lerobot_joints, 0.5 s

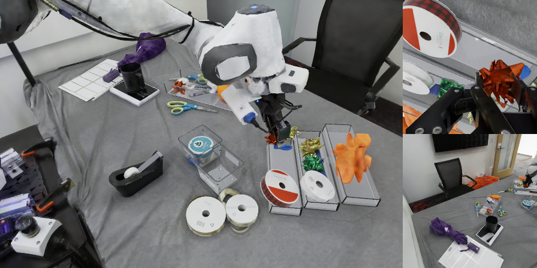R joints -24 56 -5 -69 -1 138 -7, 713 -397 114, 16 -18 -97, 37 92 -11, 39. Camera 269 -721 619, 40 62 -67, 81 -58 -6
{"j1.pos": -24.4, "j2.pos": 55.6, "j3.pos": -5.5, "j4.pos": -69.3, "j5.pos": -0.6, "j6.pos": 138.5, "j7.pos": -6.7, "grip.pos": 44}

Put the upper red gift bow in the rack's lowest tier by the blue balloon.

{"j1.pos": -27.1, "j2.pos": 62.0, "j3.pos": -3.8, "j4.pos": -59.5, "j5.pos": 0.5, "j6.pos": 134.6, "j7.pos": -9.1, "grip.pos": 44}
